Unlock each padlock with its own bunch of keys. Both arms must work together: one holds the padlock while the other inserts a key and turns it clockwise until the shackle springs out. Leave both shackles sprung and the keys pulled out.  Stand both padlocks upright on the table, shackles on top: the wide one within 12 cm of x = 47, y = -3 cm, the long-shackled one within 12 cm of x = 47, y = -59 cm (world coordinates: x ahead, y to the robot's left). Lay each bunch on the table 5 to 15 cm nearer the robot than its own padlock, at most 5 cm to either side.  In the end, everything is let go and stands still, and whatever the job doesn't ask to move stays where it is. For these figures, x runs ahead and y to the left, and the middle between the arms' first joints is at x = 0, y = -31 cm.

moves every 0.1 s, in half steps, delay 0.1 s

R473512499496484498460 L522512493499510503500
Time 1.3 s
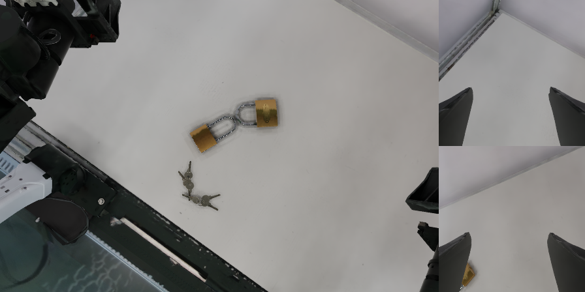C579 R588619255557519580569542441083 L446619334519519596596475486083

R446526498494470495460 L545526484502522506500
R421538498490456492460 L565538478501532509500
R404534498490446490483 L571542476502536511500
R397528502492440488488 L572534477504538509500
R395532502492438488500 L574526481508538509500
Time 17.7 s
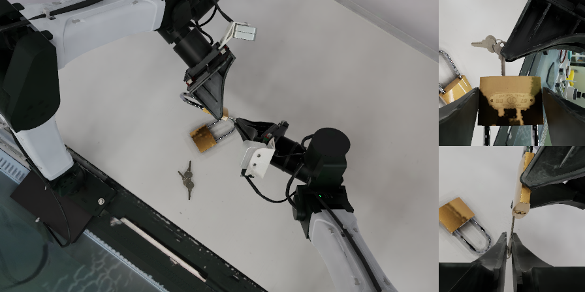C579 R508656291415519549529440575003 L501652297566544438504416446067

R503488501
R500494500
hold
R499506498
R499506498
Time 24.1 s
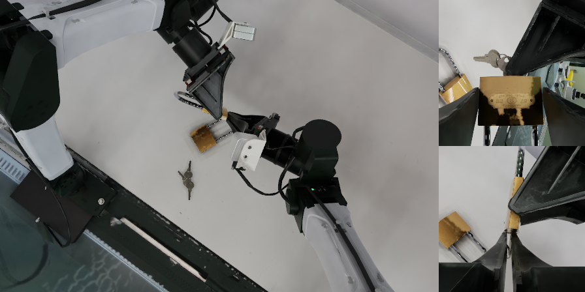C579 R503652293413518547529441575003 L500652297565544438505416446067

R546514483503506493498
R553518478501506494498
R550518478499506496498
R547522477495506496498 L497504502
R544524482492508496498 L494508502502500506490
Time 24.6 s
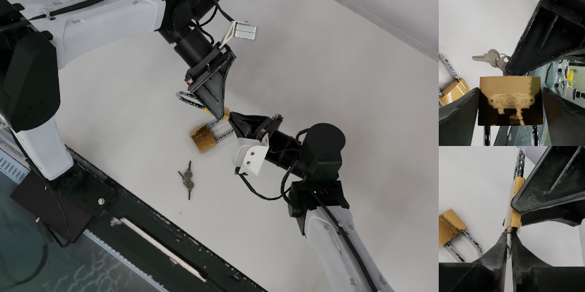C579 R504651292413516547527436572003 L501652296566542438502416446067

R542526483492508496498 L492508503502500506490
R542526483491510497498 L490512514494488516490
R541526482491510497498 L486518526488476525490
R541526482491510497498 L484522537481464532490
R535528483491508497498 L480530548480458538490
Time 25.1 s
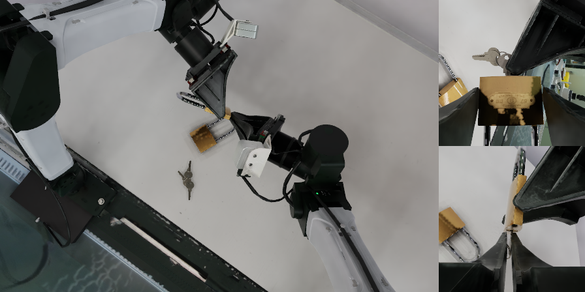C579 R506651292414516548528436571003 L501651297567541439507414450067

R511520485492502498498 L482534551482456537490
R499502491 L488536550486458539490
R495488496 L488538547488458540490
R494486499506498498498 L490538548488456540490
R496486501 L486540551489456541490
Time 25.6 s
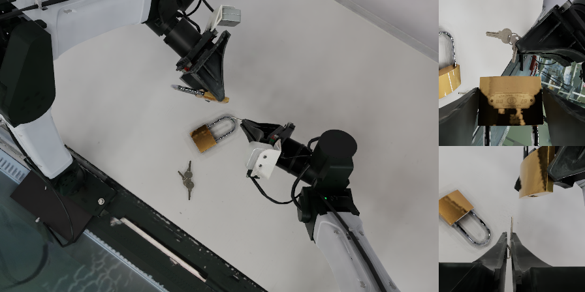C579 R511656290416520550530440574002 L499653304572544447535410472067

R496490501 L487538552491454540490
R511502498500500500498 L488534554491456540490
R524510493497502502498 L488536554491454540490
R516514501491512504498 L487536555491454540490
R504516509483520507498 L485538556492454542490
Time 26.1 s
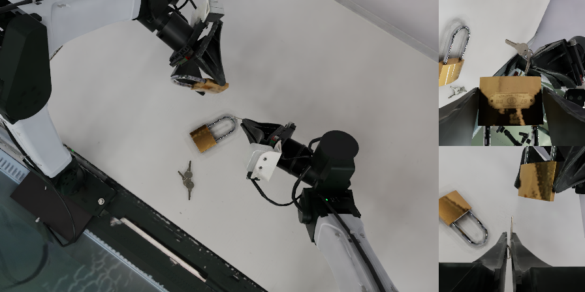C579 R511655290416520551530439573002 L497656311574552457556417497067

R479512526477530509498 L484538555492454542490
R463508542472540512498 L484538555491454543490
R447508551469544514498 L484538557491454543490
R449506559467550515498 L485538559491454543490
R458504570468554517498 L484540562491454543490
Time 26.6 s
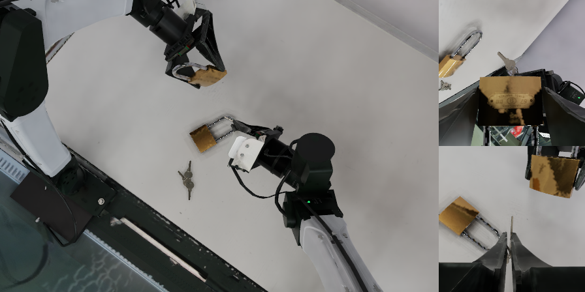C579 R505659292424526559542451576002 L495659318571562466570432523067

R463516574465556517498 L485540563491454543490
R464532568458556517498 L484540565489452544490
R462540565455558516498 L484546565487452545490
R460538562457558515498 L481550564486452546490
R460536559457558515498 L481552564486452546490
